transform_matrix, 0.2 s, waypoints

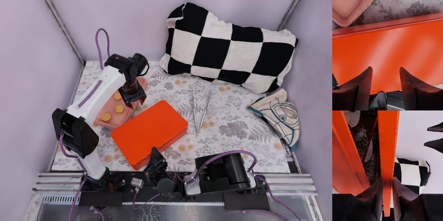R 121 84 90, 79 60 -9, 10 2 99, 16. L 302 158 195, 22 11 -97, 50 -87 1, 40. Camera -123 11 857, 51 2 -86, 1 -100 -2
right matrix: -0.601 0.099 0.793 0.121 0.798 0.024 0.602 0.084 0.041 0.995 -0.093 0.090; gripper: 0.016
left matrix: 0.840 0.497 0.215 0.302 0.485 -0.868 0.111 0.158 0.242 0.011 -0.970 0.195; gripper: 0.040

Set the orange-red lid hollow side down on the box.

right matrix: -0.595 0.059 0.801 0.115 0.804 0.041 0.594 0.085 0.002 0.997 -0.072 0.081; gripper: 0.000
left matrix: 0.846 0.487 0.220 0.301 0.472 -0.874 0.117 0.159 0.249 0.005 -0.969 0.195
